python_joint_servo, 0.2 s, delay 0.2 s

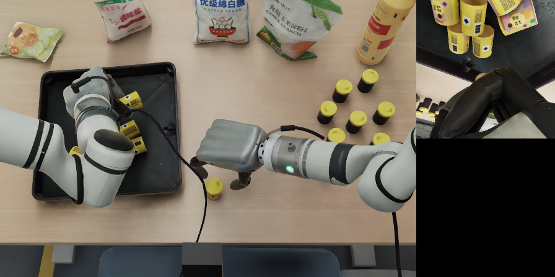R joints 65 -91 -10 -92 -77 46 -24, 265 -8 75, -38 20 -90, 34 94 6, 43, tips -21 91 126, -35 126 145, -32 75 86, -48 77 74, -62 75 62. L joints -61 -100 -22 -99 -13 91 25, 403 164 95, 19 -52 -83, 84 53 -13, 26, tips 2 95 119, 20 121 143, 21 76 82, 37 80 72, 54 79 61. Camera 6 -17 867, 39 3 -92, 2 -100 -3
right.servo_j([1.140, -1.581, -0.176, -1.598, -1.343, 0.804, -0.420])
right.gripper.move(0.043)
right.move_thumb(-0.021, 0.091, 0.126)
right.move_index(-0.035, 0.126, 0.145)
right.move_middle(-0.032, 0.075, 0.086)
right.move_ring(-0.048, 0.077, 0.074)
right.move_little(-0.062, 0.075, 0.062)
left.servo_j([-1.073, -1.738, -0.386, -1.727, -0.231, 1.583, 0.435])
left.gripper.move(0.026)
left.move_thumb(0.002, 0.095, 0.119)
left.move_index(0.020, 0.121, 0.143)
left.move_middle(0.021, 0.076, 0.082)
left.move_ring(0.037, 0.080, 0.072)
left.move_little(0.054, 0.079, 0.061)

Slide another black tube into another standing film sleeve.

right.servo_j([1.101, -1.527, -0.211, -1.579, -1.430, 0.838, -0.335])
right.gripper.move(0.050)
right.move_thumb(-0.021, 0.091, 0.125)
right.move_index(-0.035, 0.125, 0.144)
left.servo_j([-1.077, -1.679, -0.269, -1.798, -0.095, 1.443, 0.489])
left.gripper.move(0.025)
